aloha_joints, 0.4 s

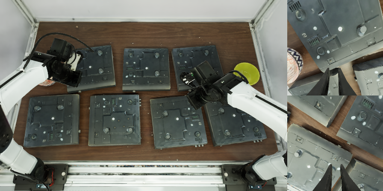R joints 35 96 66 -45 -2 0, 287 -194 83, 20 17 -97, 58 -81 -2, 17. L joints -16 105 75 -48 0 2, 370 293 78, 22 -7 -97, -31 -95 0, 17. Camera -1 6 861, 36 0 -93, 0 -100 0
[-0.282, 1.824, 1.317, -0.832, 0.007, 0.042, 0.20, 0.607, 1.675, 1.149, -0.780, -0.043, -0.004, 0.19]

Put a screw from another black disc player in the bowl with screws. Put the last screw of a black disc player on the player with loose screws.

[-0.258, 1.841, 1.290, -0.776, 0.000, 0.007, 0.21, 0.630, 1.697, 1.112, -0.740, -0.016, -0.010, 0.20]
